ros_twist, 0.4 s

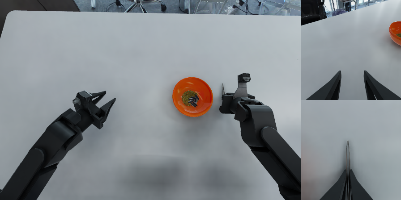R 478 -271 14, 51 -1 -86, -1 -100 0, 6. L 453 166 100, 72 -51 -47, -58 -81 0, 39. Camera 349 22 552, 21 1 -98, 1 -100 0

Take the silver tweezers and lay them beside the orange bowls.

right_twist: {linear: {x: 0.000, y: 0.000, z: -0.002}, angular: {x: -0.01, y: -0.03, z: -0.01}}
right_gripper: {position: 0.032}
left_twist: {linear: {x: 0.000, y: 0.000, z: 0.000}, angular: {x: 0.00, y: 0.00, z: 0.00}}
left_gripper: {position: 0.040}
